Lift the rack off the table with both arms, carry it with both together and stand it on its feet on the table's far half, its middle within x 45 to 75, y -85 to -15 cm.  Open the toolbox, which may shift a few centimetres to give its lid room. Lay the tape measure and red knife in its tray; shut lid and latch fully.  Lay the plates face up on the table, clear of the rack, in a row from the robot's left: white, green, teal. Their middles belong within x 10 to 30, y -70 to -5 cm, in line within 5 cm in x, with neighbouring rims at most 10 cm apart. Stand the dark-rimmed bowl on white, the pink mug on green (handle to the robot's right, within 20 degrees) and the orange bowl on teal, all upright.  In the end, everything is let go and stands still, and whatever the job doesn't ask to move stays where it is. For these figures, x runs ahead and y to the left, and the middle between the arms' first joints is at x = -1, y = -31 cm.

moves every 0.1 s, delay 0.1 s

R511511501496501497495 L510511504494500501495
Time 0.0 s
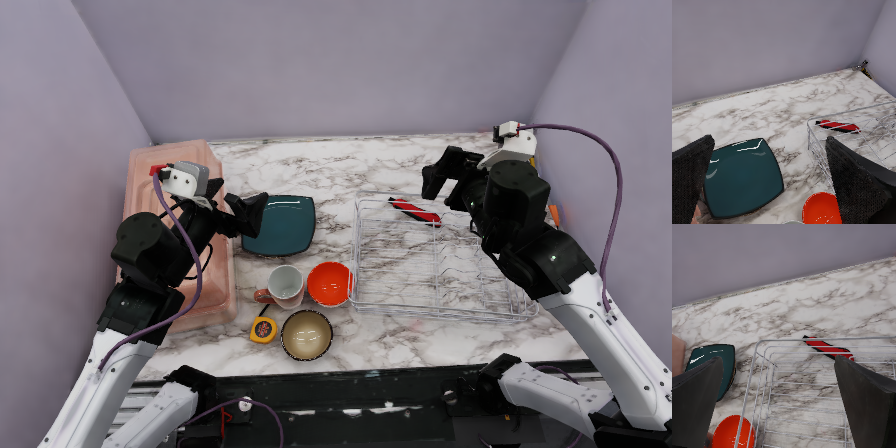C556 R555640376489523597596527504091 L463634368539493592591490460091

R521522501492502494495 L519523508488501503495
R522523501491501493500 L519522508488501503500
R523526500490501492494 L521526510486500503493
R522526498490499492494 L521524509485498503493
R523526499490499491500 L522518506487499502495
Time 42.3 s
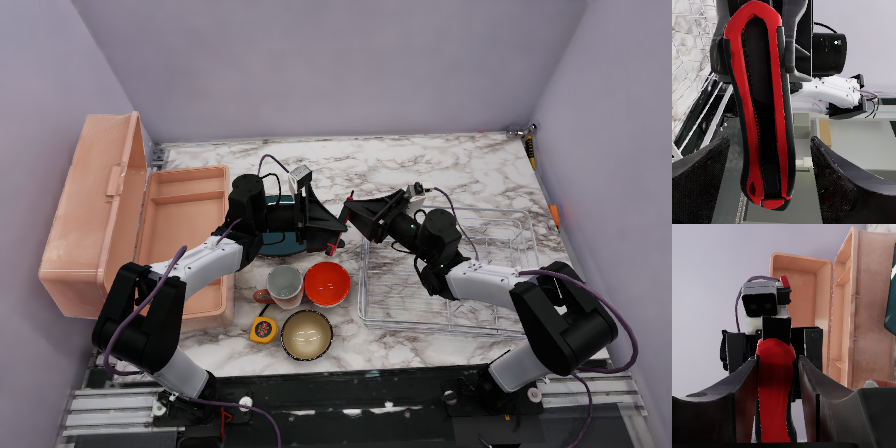C556 R506675381424493565496600506032 L510672364599509507510401493066

L500500504499497500460
L500499503499498500460
L500499502500499500460
L500498501500500500464
L499498500500500500464
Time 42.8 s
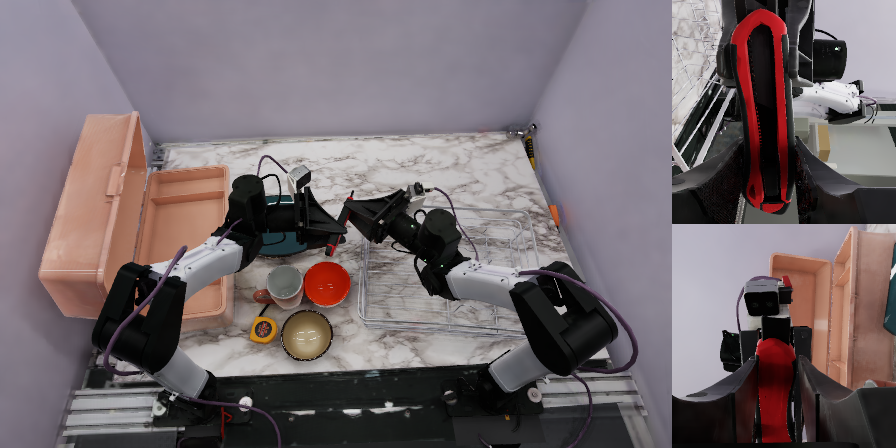C556 R506675381424493565496600506032 L510673364599509509510401494036

L499498500500500500464
R500500500500500500531
R500500501500500500531
R500500500500500500529
hold
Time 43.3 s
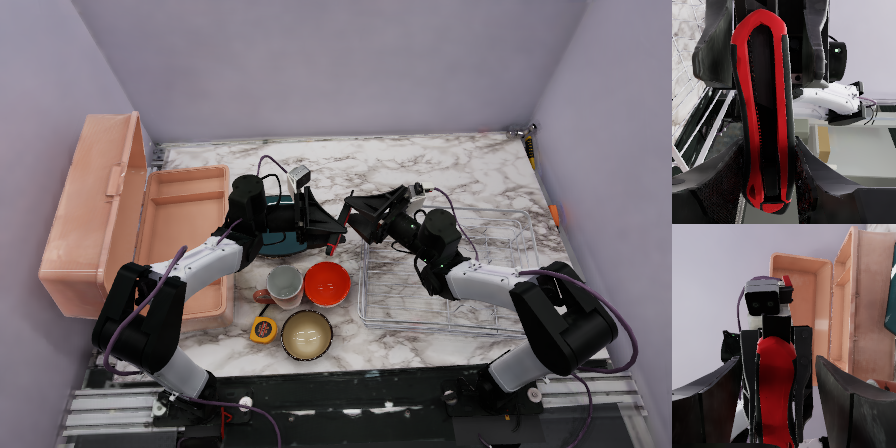C556 R506675381424493565496600505061 L510673365599510510510401495036

hold
L500498500
L500498500
R514502496501500498500 L489497504501499500490
R528504491501500497500 L478497508502498501490
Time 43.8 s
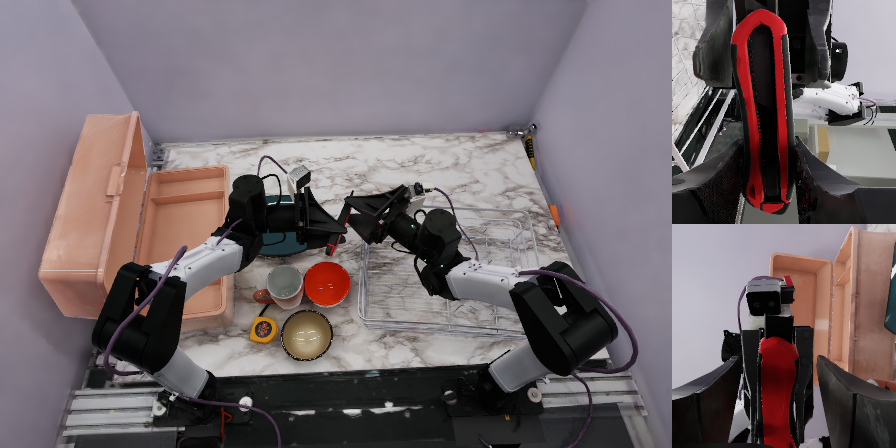C556 R506675381424494565496600505061 L510673365599510509510401495036

R530504489502500497500 L476497508502498501490
R536499488506500491500 L474496508505495504490
R535500486509499485500 L477494504508494506490
R526504488507499485500 L484493500508496505490
R528511489507500481500 L481495504509491508490
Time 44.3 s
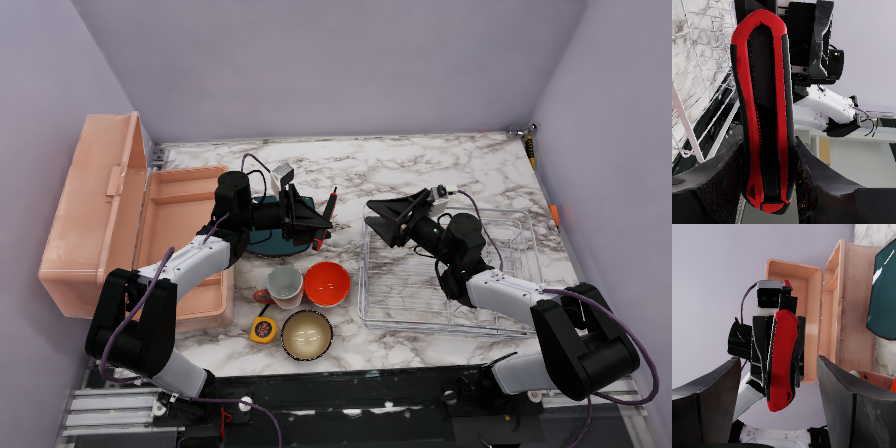C556 R521674379427495568504599512061 L501674368597515517515401496036

R529519490506500477500 L479500509509487511490
R538526492505501474495 L474504514510483513490
R545525494506503474495 L471506516510482514490
R533524493504501478500 L476507514508485512490
R531527493502501479500 L475512515506486514490
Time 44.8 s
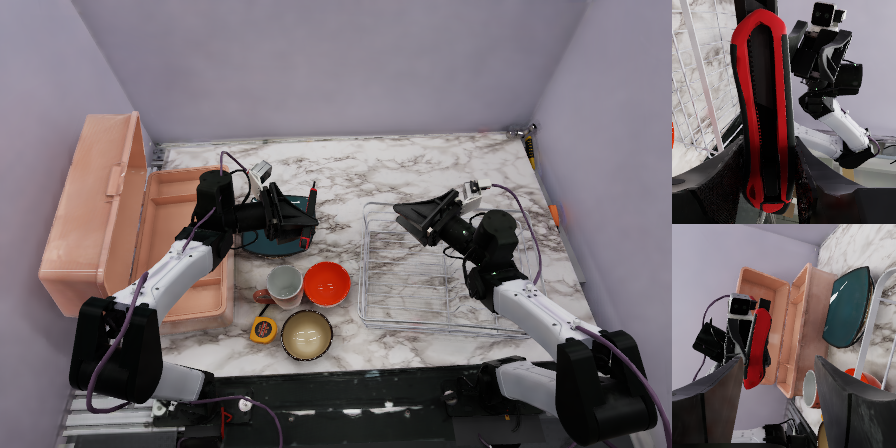C556 R537676379431504572528594521057 L492675373590525536529405493036

R533529493501502479500 L472514516506486515490
R533526494501503481500 L473512515506488514490
R536524495501504480500 L470510516506488515490
R536525495500505479500 L469509517507489517490
R531523495500504482500 L473506515507491515490
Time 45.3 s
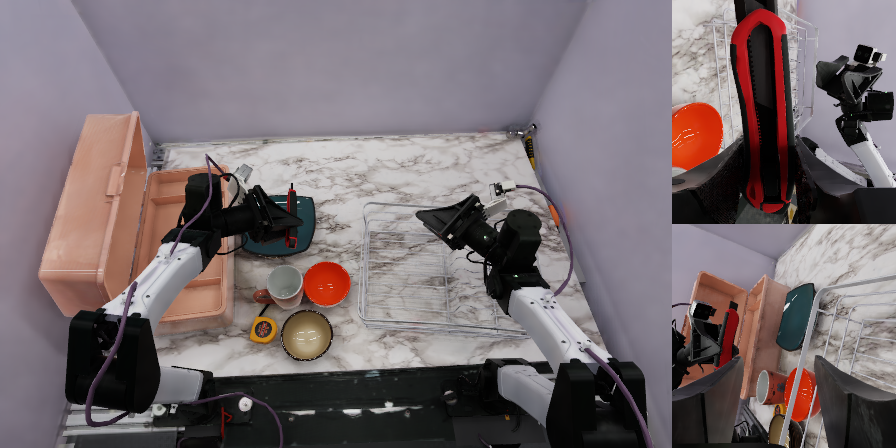C556 R551683379439516578549585521057 L481683378578539549545411499036

R534520495499506480500 L470507515507491518490
R536518495499508478500 L468508515506491521490
R527513496499506483500 L474503512505494517490
R531509497499508481495 L472503513505494519490
R536508499499510479500 L469507512503494522490
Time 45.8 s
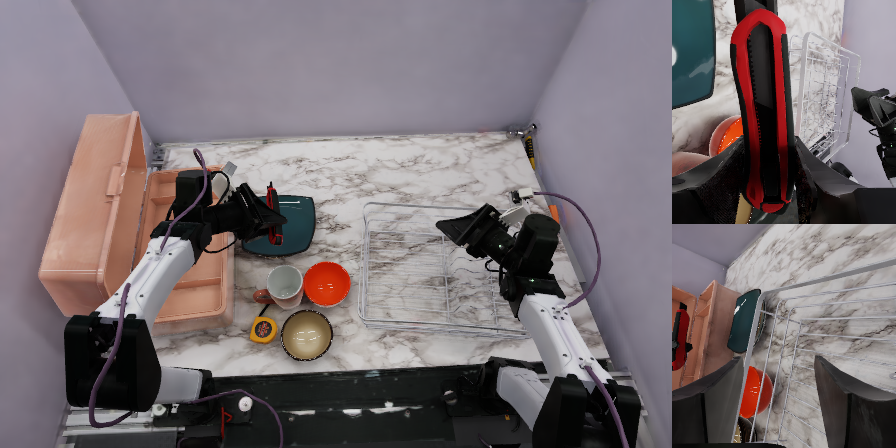C556 R563689378450527582565574515057 L471687382564551557561421503036

R547506499498513476500 L464510513502494525490
R552503498497514474500 L460511514500494527490
R540500497497510480500 L468511511499496521490
R539500494496508481500 L468513508498497520490
R541501492495506482500 L466513507497498520490
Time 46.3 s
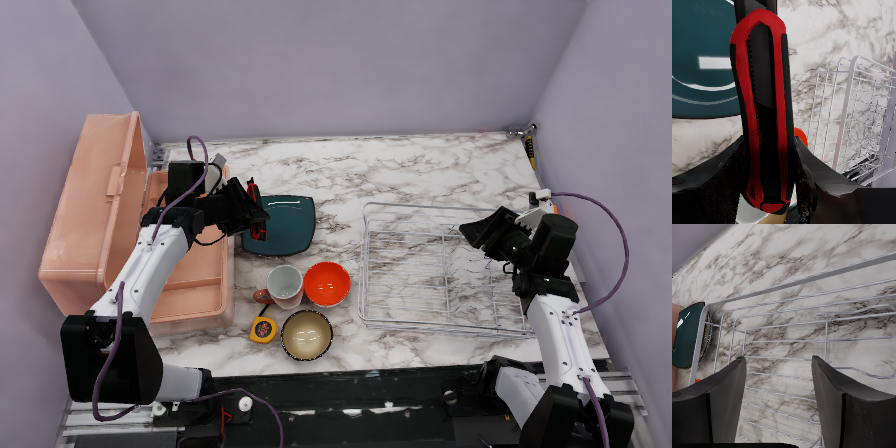C556 R580692377471539587583556502053 L459691386544566561579440509036

R541499492495506483500 L466509508497498519490
R543497492495504482500 L461507510497499520490
R543499490493503483500 L457508509496499521490
R540501490492502484500 L459509507495500520490
R540502489491500484495 L456511507493501521490
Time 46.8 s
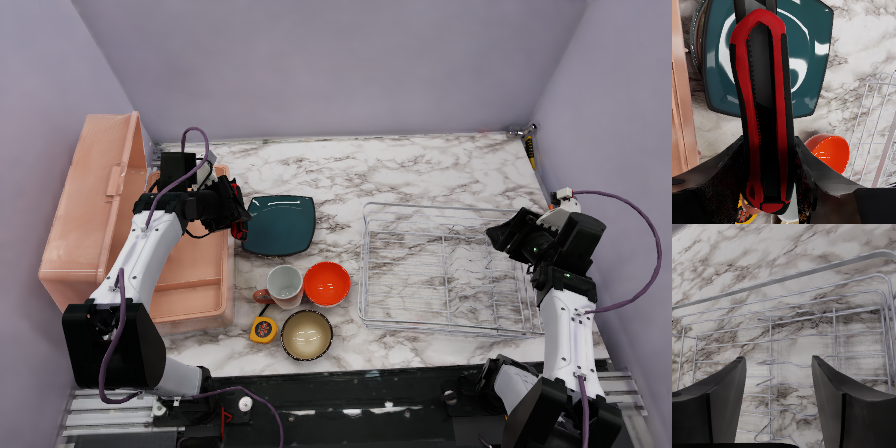C556 R598692374489548587592539490053 L444694389525577558590459515036

R539503488490498483495 L455512505492502522490
R533502489491497486500 L461510504493502518490
R531504489489495484500 L463513502491502520490
R531506488488494481500 L466515501489503522490
R528510490486493478500 L470522502489504523490
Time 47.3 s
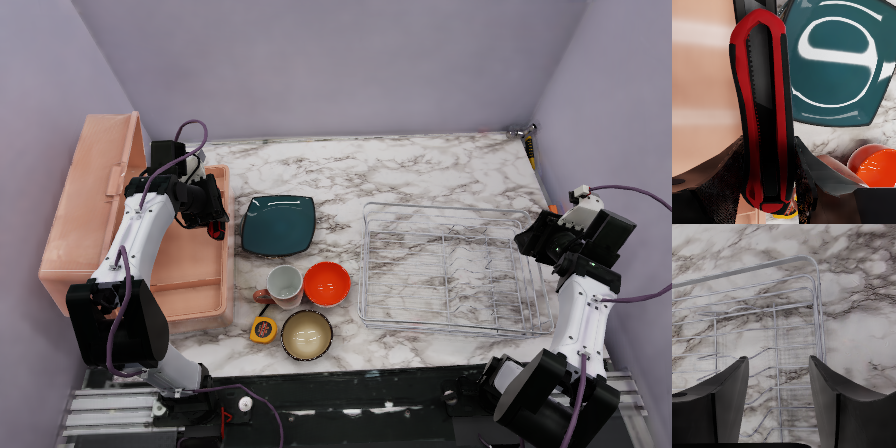C556 R611694372498558581597520488048 L431698390508586550597481517036

R526513490485494476500 L474528501489504523490
R516510492489495482500 L482522498492504517490
R511504494492496488500 L488521499495503511490
R505498497496497493500 L493521499497503507490
R502497499497498496500 L496524499498503505490
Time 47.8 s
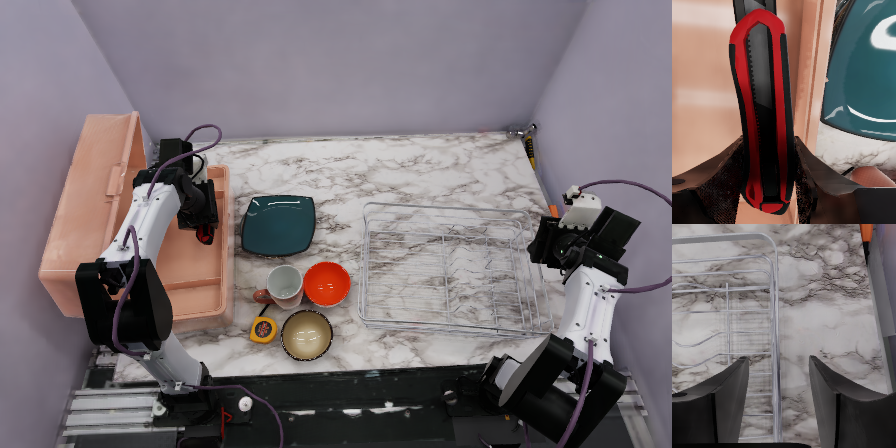C556 R618698369507566575600500491048 L423705390494590542599499517036

R501496500498498498500 L497523500498503504490
R500495500 L498520502499502503490
R499495500 L498517504500502502490
R499497500 L498517503
L498517503
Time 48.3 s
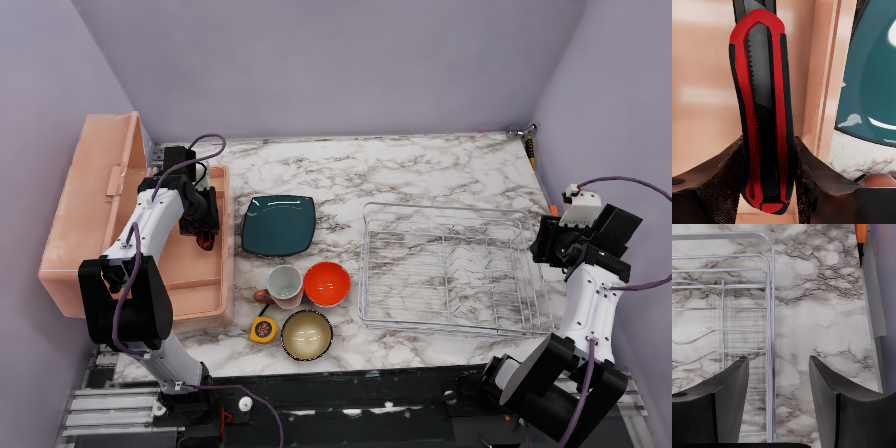C556 R619697369507567574600498493048 L423711389493591541599501516036

L498517503
L498518502
L498516502
L498513501
L498509502
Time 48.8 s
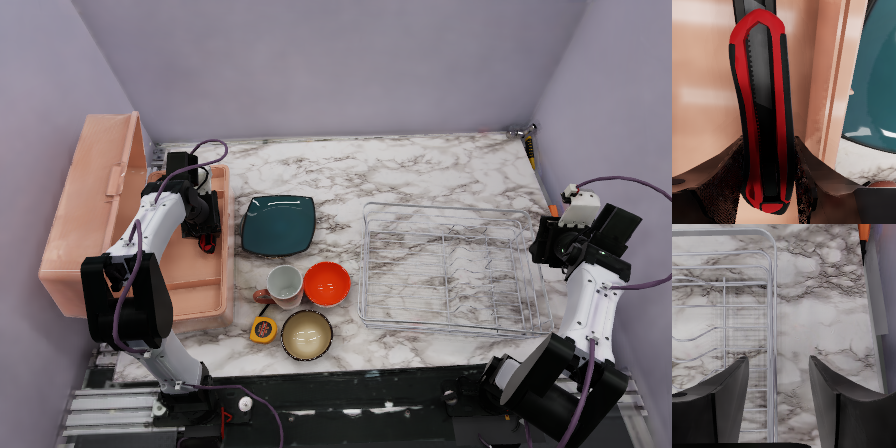C556 R618697369506568573600498493048 L423714390493591541599501516036

L498508501
L498508500
L498508500
L499508500
L499506500
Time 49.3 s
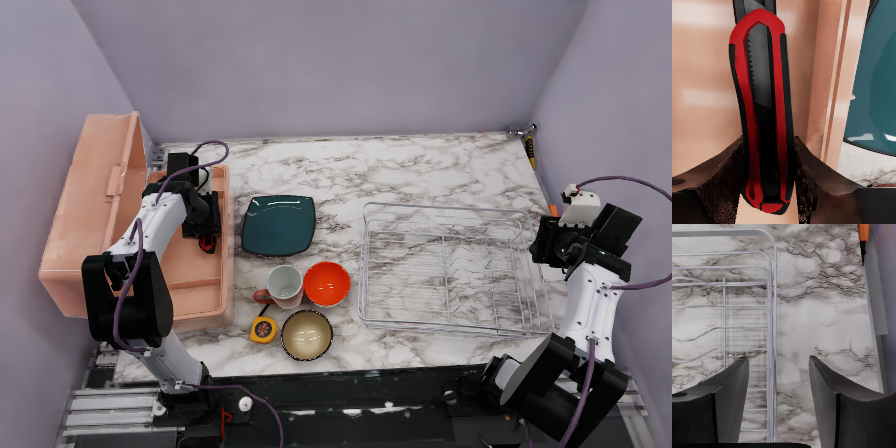C556 R618697369506567574600498493048 L422715390493591541599501515036

L499502500
hold
hold
hold
L500499500500500500516
L500499500500500500516
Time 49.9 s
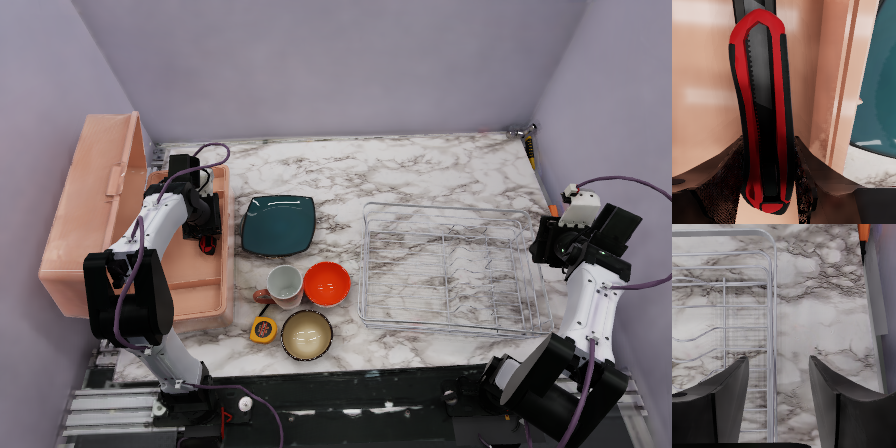C556 R618697369506568574600498493048 L422716390492591541599502514036

L500499500500500500516
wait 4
L502488500503500500500
L503478500506501500500
L505465500504500500500
L508454500
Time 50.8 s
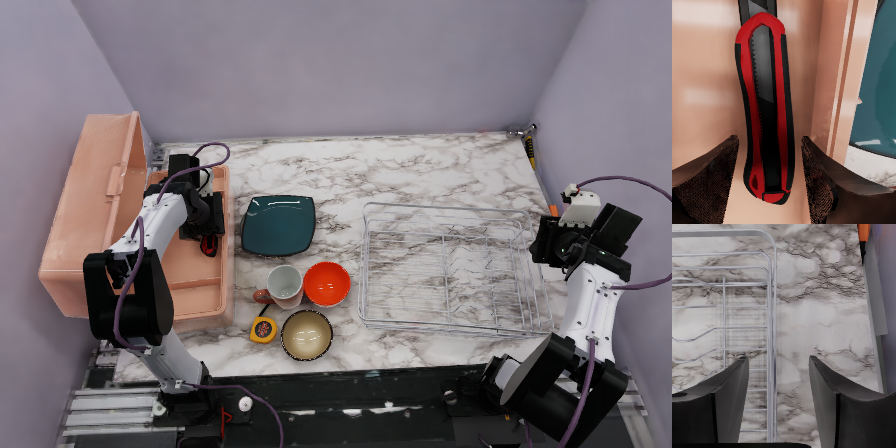C556 R619697369506567574600498493048 L422714390492590542599502514051

L518446499503500498500
L528445494503500497500
L539460486504500495500
L545473481505499494500
L547484480506498493500
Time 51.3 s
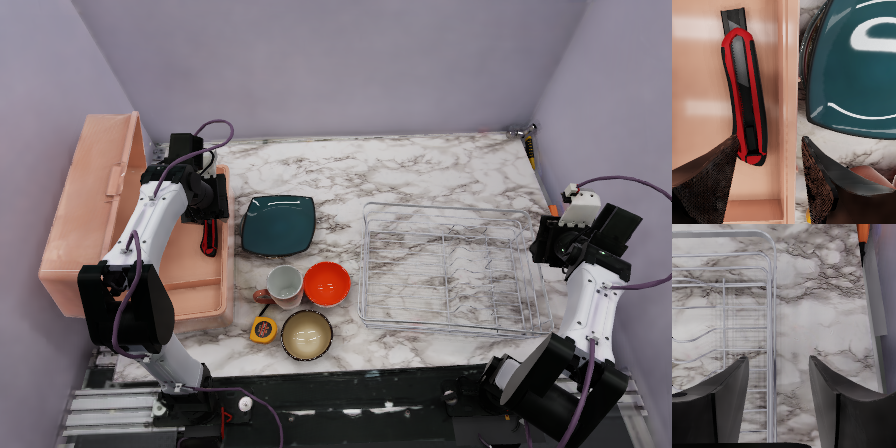C556 R619697369506567574600498493048 L432698391495587548599499511051

L547494480505497493500
L546499485506497493500
L546500489507497493500
L546498491509498492500
L546496492511498490500
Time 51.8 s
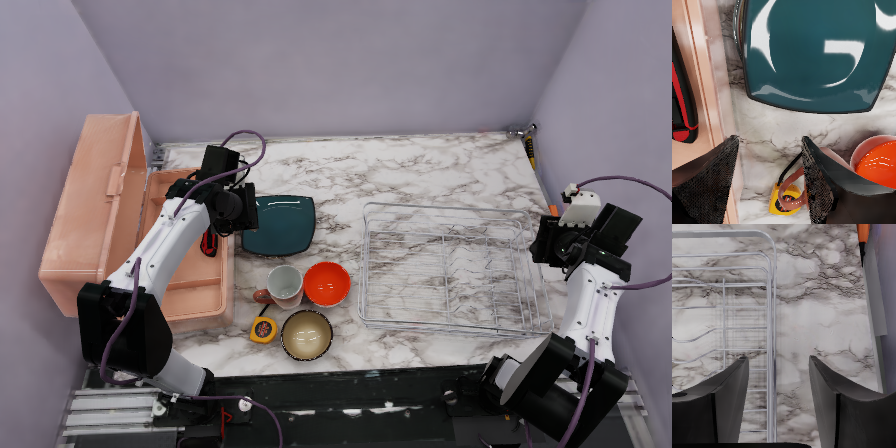C556 R619697369506567574600498493048 L451699384502586551599493508051

L546495492512498489500
L546493492512499487496
L547491493513500486500
L547489493513501484500
L548487492512501484500
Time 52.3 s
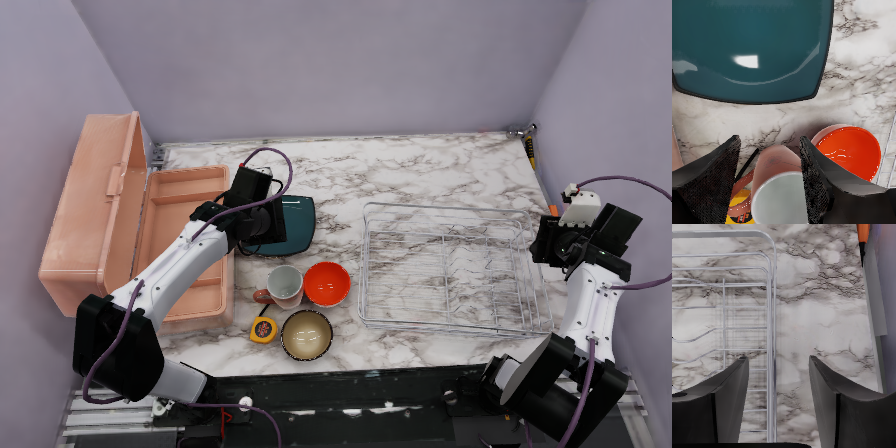C556 R619697369506567574600498493048 L469700379514579560598482502048

L549485492512500484500
L549484492511500484500
L548485491510499486500
L547485490509498487500
L547485490508497487500
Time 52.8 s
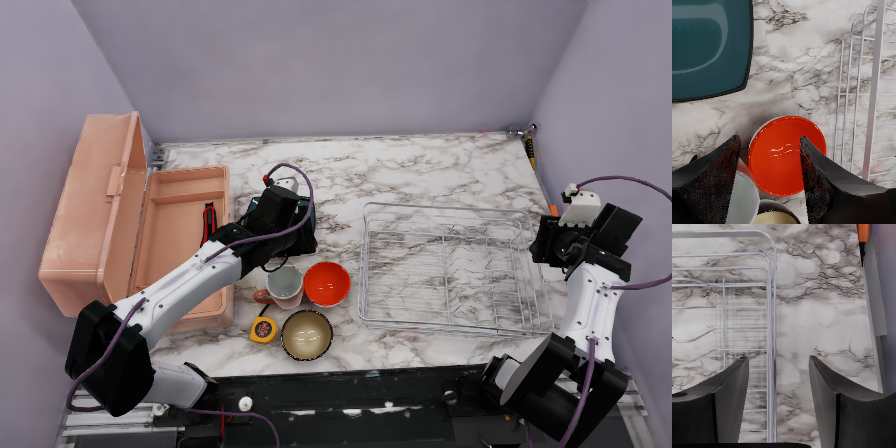C556 R619697369506567574600498493048 L488697374527570566595469494048

L544489490507495488500
L539494493506494489500
L533500495504494491500
L527504497503494492500
L520504499502494494500
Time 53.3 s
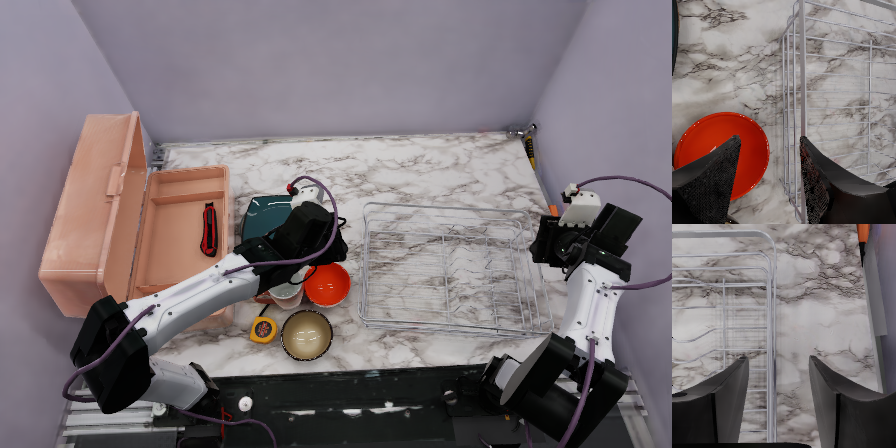C556 R619697369506567574600498493048 L503694370534563570591460493048

L516504499502495494500
L514505500502495494500
L512506500502496494500
L511508500502496495500
L511507499502497495500
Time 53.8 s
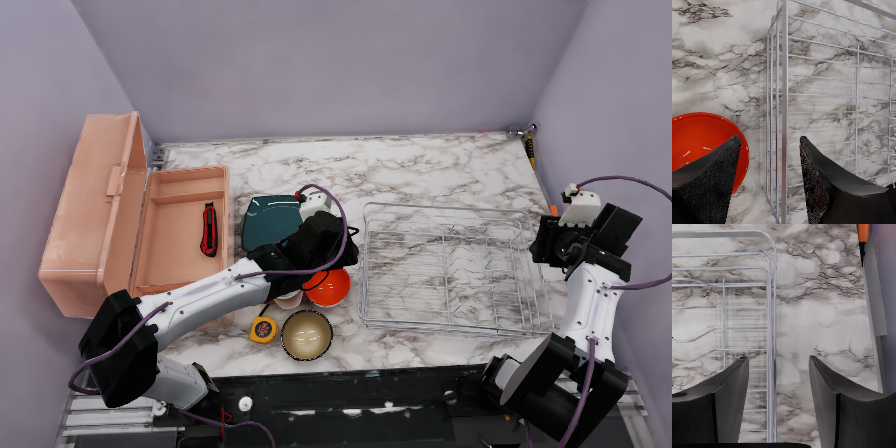C556 R619697369506567574600498493048 L508696369534560573589456495048

L512506499502497495500
L512506499502497495500
L509504500501497496500
L506503500501497497500
L504502501501498498500
